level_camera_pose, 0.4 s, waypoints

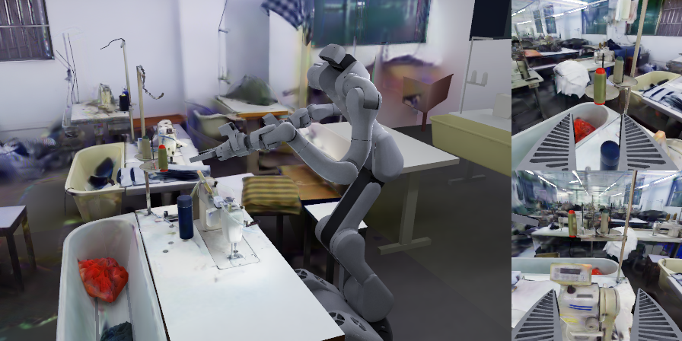R -64 640 2059, -88 38 -29, -33 -4 94, 119. L -238 581 1753, -87 36 34, 37 0 93, 72. Camera 992, 0 34 94, 100 0 0
R484660765412538471467496594119 L441645688413536534537500593072

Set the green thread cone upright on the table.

L413645701415534540542500591066
